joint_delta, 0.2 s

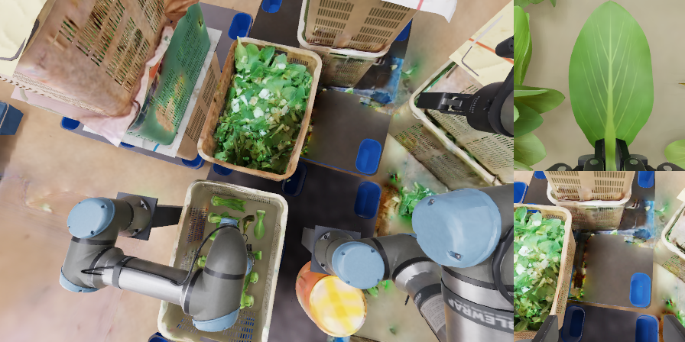R joints -74 -54 -111 -79 84 15, 369 -446 1077, 48 1 -88, -1 -100 -2, 88. L joints -181 -174 -107 13 89 -188, -144 -58 218, 0 0 -100, 99 11 0, 12. Camera 99 -133 1533, 17 8 -98, 16 -99 -6

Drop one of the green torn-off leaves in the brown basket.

L539576448433474546488
